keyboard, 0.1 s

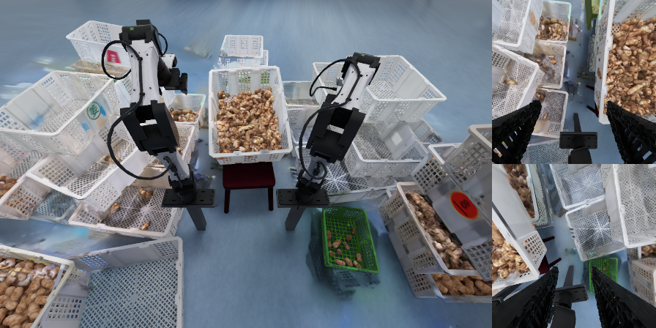R 337 496 629, 2 95 31, 97 5 -22, 49. L -270 419 679, 2 88 47, 100 -2 1, 94. Camera 1039, 1 78 62, 100 -1 0

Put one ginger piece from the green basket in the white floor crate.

R> d7 f9 s6 k1 e1 j1 x1
